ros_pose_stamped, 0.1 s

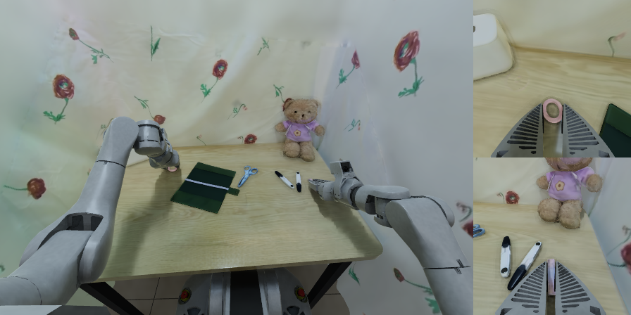R 418 -287 17, 79 13 -60, 16 -99 0, 14. L 524 307 18, 56 12 -82, 21 -98 0, 35. Base. Camera -112 24 578, 78 -1 -63, -1 -100 -1
right_pose: {position: {x: 0.4184, y: -0.2869, z: 0.0167}, orientation: {x: -0.893, y: -0.074, z: -0.444, w: 0.036}}
right_gripper: {position: 0.0137}
left_pose: {position: {x: 0.5245, y: 0.3068, z: 0.0182}, orientation: {x: -0.949, y: -0.099, z: -0.299, w: 0.033}}
left_gripper: {position: 0.0353}
base: {forward: 0.0000, left: 0.0000, turn_left: 0.000}

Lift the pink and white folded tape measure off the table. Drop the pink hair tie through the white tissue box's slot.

right_pose: {position: {x: 0.4184, y: -0.2873, z: 0.0167}, orientation: {x: -0.892, y: -0.074, z: -0.444, w: 0.036}}
right_gripper: {position: 0.0144}
left_pose: {position: {x: 0.5249, y: 0.3073, z: 0.0193}, orientation: {x: -0.948, y: -0.099, z: -0.300, w: 0.034}}
left_gripper: {position: 0.0261}
